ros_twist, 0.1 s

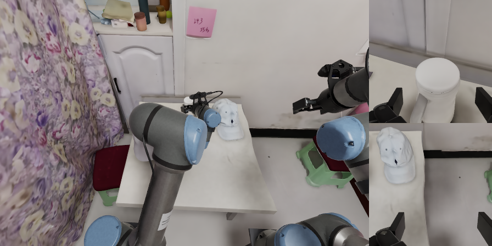R 374 -366 419, 47 -1 -88, 1 -100 2, 87. L 694 40 123, 80 32 -50, 37 -93 0, 87. Camera -95 45 896, 64 3 -77, 5 -100 0

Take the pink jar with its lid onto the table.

right_twist: {linear: {x: 0.000, y: 0.000, z: 0.000}, angular: {x: 0.00, y: 0.00, z: 0.00}}
right_gripper: {position: 0.087}
left_twist: {linear: {x: 0.058, y: 0.116, z: 0.198}, angular: {x: 0.00, y: 0.02, z: -0.16}}
left_gripper: {position: 0.088}
